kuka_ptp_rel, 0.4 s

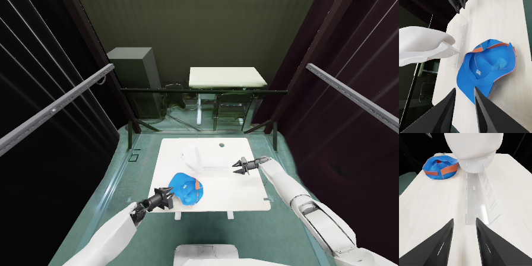R joints -24 -24 27 43 -6 26 77, 577 -194 74, 0 89 -46, 100 1 0, 39. L joints -21 47 -21 -103 -29 -11 13, 411 216 136, 61 -61 -51, -69 -10 -71, 32. Torso joints -170. Base. Camera 158 59 913, 68 -1 -74, -1 -100 0

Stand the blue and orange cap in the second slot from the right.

R: GRIP(40.5)
L: PTP_REL {A1 -3.13, A2 4.48, A3 -3.86, A4 0.27, A5 -19.41, A6 7.59, A7 -4.17}
L: GRIP(33.8)
SET_base({forward 0.1, left 0.3, turn_left 0.04})
